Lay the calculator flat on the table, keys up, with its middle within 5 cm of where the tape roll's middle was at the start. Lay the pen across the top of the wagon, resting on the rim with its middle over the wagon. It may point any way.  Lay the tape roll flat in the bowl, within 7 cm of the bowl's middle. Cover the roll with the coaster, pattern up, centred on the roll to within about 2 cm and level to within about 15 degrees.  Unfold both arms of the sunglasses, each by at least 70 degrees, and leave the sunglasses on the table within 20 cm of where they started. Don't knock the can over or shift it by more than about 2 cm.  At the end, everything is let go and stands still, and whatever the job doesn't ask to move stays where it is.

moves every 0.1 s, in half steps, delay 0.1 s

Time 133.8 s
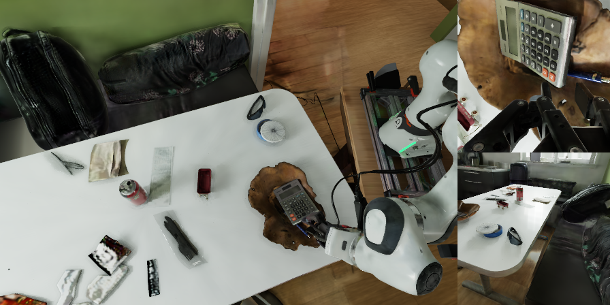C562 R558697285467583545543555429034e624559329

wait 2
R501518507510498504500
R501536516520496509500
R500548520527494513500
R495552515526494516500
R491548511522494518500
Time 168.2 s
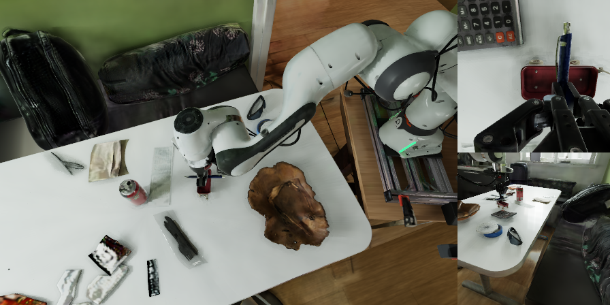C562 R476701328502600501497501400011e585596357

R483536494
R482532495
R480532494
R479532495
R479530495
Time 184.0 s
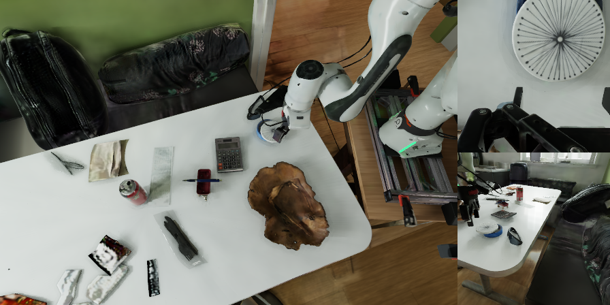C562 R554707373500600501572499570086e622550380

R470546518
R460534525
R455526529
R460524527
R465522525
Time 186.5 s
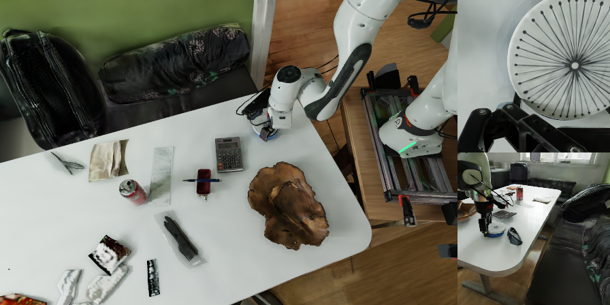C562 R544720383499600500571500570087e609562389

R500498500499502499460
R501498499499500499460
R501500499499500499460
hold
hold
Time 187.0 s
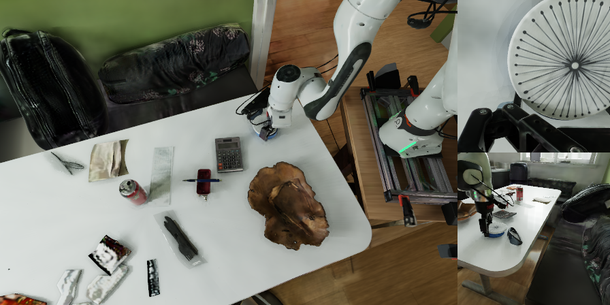C562 R544720383500600500571500570086e609562389

hold
hold
hold
hold
hold
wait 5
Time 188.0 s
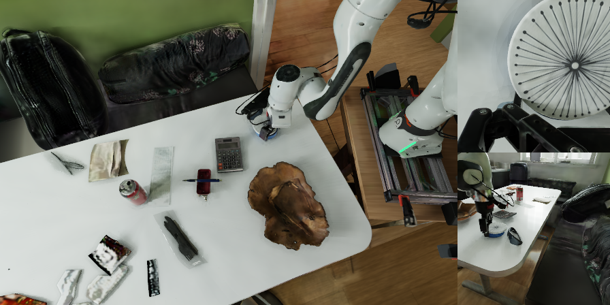C562 R544720383500600500572500570086e609562389

R501490499
R501482499
R500472500
R498464504
R498466510
R498468513
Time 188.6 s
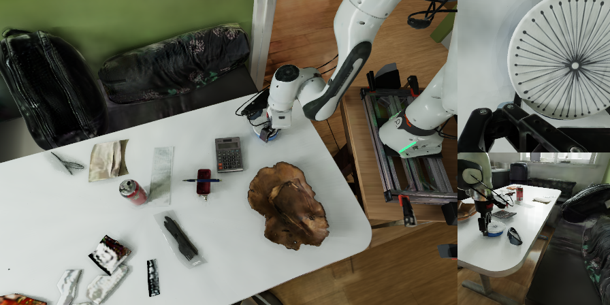C562 R544719381501600498571501570086e610562390

R500472514506502503490
R501474513
R501476513
R503478511
R505484509
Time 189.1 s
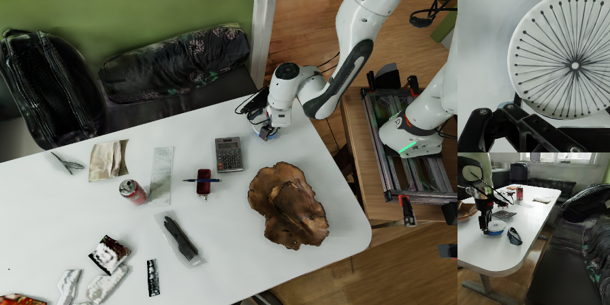C562 R543717382500600499571501570086e611561389

R506490506
R504498504
hold
R499504499
R497504497
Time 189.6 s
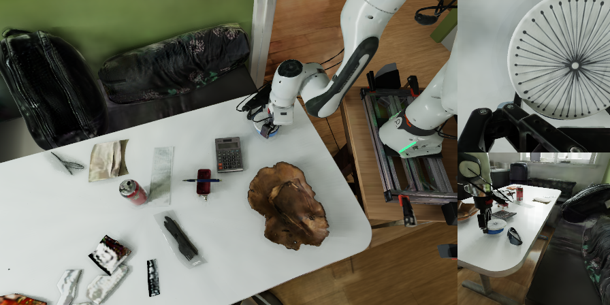C562 R544715383500600500572500570086e613559388

R496504496
R494504497
R494504497
R496504498
R496504498
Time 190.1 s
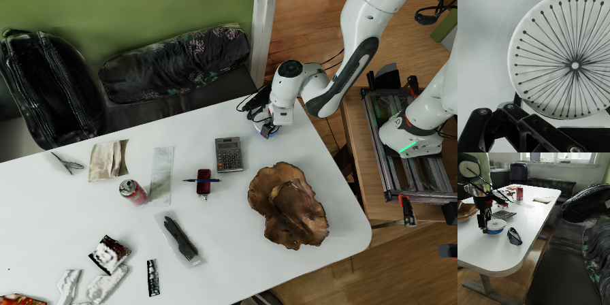C562 R544715383500600501572500569086e613559388

R496504501
R496504501
R496474501
R494444500
R497414494499502501490
R503390494500502500490
R513398471
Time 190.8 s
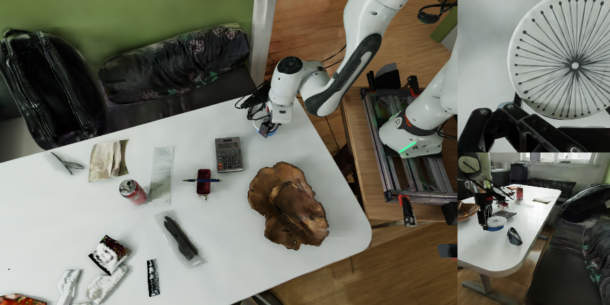C562 R542710382499600499574501567086e615556387

R524414450503500497490
R531442448
R533466436502500496490
R530482427
R524490430501504499490
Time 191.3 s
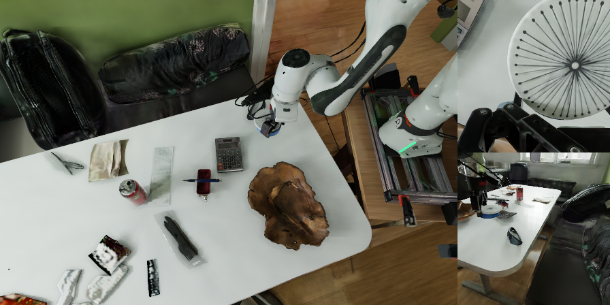C562 R542698372499600500574501567086e623550380

R522492421
R520490417501506499490
R516488427
R516488424
R516488421503504500490
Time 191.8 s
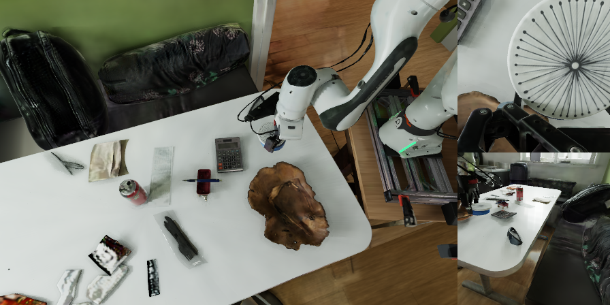C562 R544698356500600499576501565086e622549375

R514488431
R514488425503504500490
R513488424
R510490432
R507490427504502502490
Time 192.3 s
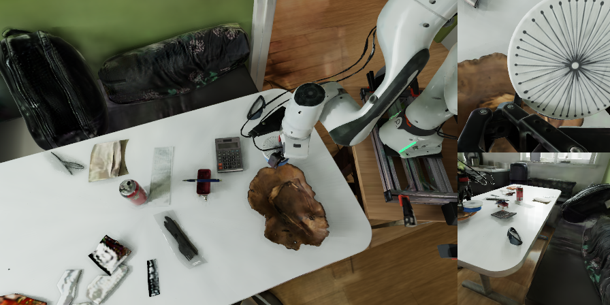C562 R547698340500600498578501563086e622549371

R505490424506504500490
R503492431
R502494424
R500498419501502499490
R499500426
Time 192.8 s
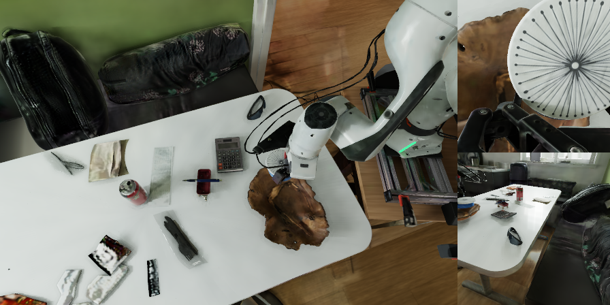C562 R549697325499600500579501561086e621550366

R500510422501502499490
R500516419501504499490
R499518435
R497538453
R492556472
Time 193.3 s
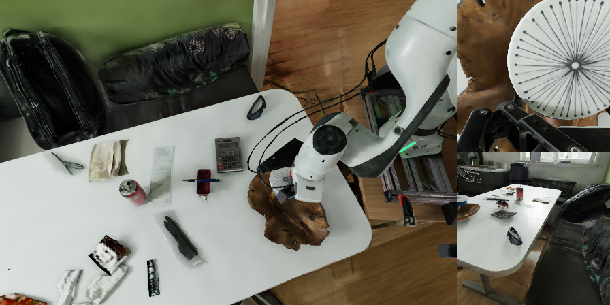C562 R550698310499600499581501559086e618552362

R490550487
R489556491
R486554491
R486550494
R487546493
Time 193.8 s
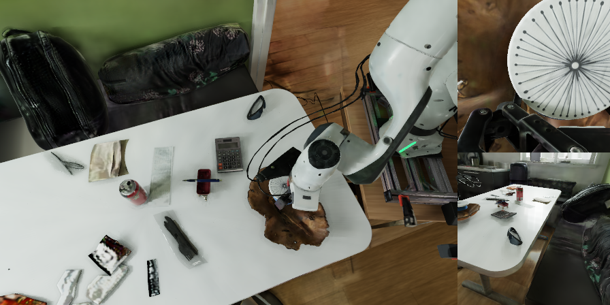C562 R551706309500600501581499559086e611557360

R489540491
R489534491
R489526491
R490524493
R489522494
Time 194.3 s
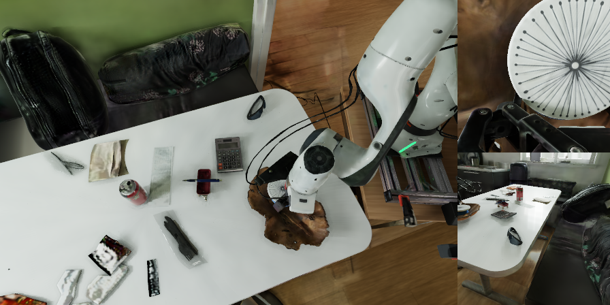C562 R551713308501600501581499559086e607561359

R490522496
R490522496
R492518494
R492512494
R492508494
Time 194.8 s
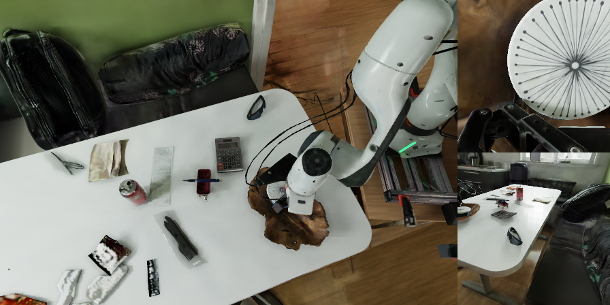C562 R550716308501600501581499559086e605563359

R492504494
R492504494
R493504496
R494504497
R496504498
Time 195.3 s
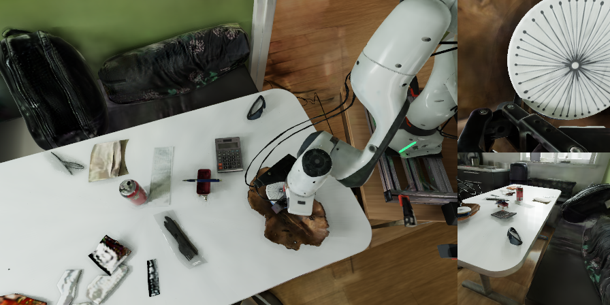C562 R550716308500600500581500559086e604563359

hold
hold
hold
hold
hold
R500498500500500500514
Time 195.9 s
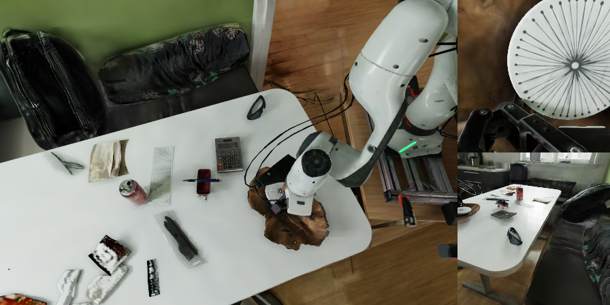C562 R549717308499600500581500559086e604564359

hold
hold
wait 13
R509494492
R514488486
R519462479
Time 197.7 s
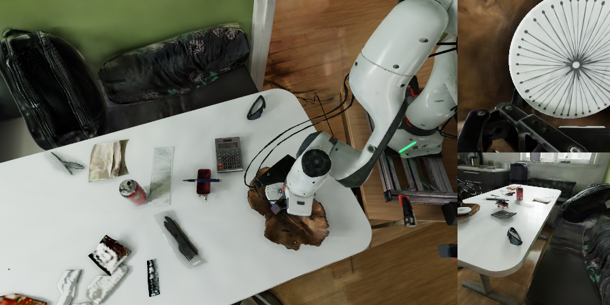C562 R549716307499600500581501559089e604563359

R523434478
R523402484
R523378495
R513396537504510499460
R505422575506516497460
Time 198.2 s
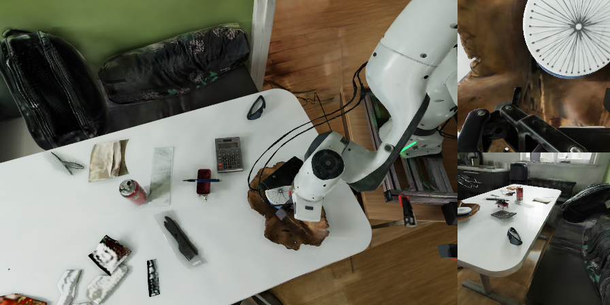C562 R551705300499600498582502558088e610558359

R501452596506520497460
R497476607503522497460
R495488605502524496460
R493494603500524497460
R495494573499516499460
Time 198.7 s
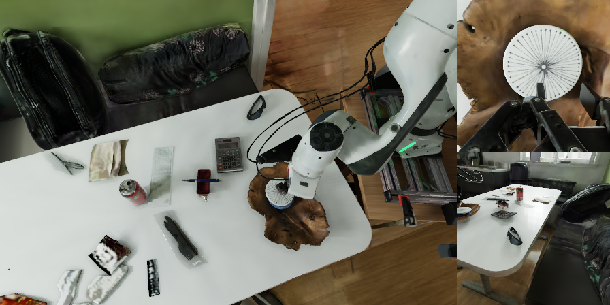C562 R549697316499600501590500544040e618551363

R493494571499518499465
R490492573497520500475
R485492586499524501485
R488492569499516501495
R488492572497518503500
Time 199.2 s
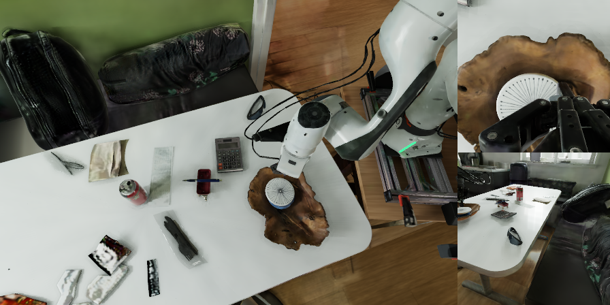C562 R546698331501600502595499531000e620550367

R487492573497520503500
R485492586497524503500
R488492569499516501500
R487492570499518501500
R487494573499520501500
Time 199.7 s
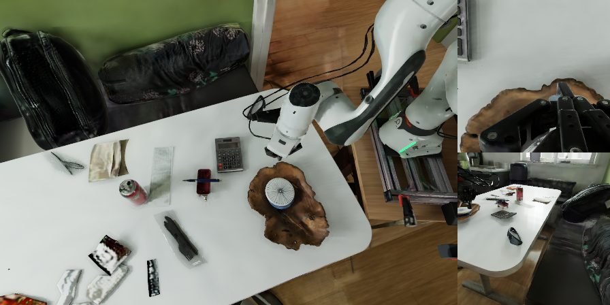C562 R543698345500600502598499517000e621550370

R484492584496524501500
R487492565497518503500
R483492569497518503500
R480494572499520501500
R477494583499524501500
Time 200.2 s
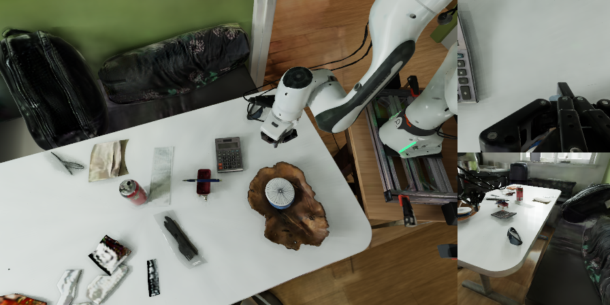C562 R541698359500600502600499504000e621550373

R480494563497520500500
R480496566497522500500
R479498570497524500500
R475500581496526498500
R480502563496520498500
